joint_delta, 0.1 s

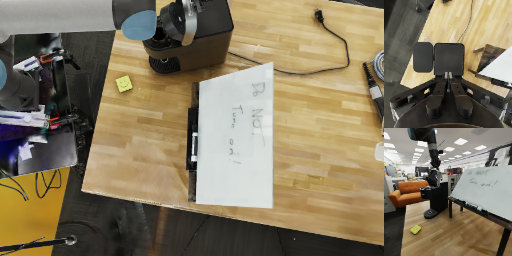R joints -181 -71 69 -97 -88 -12, 670 136 426, 16 3 -99, 20 -98 0, 1. Camera 633 -402 1479, 1 16 -99, 100 -4 0

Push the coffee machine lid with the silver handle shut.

R461310804215552477499
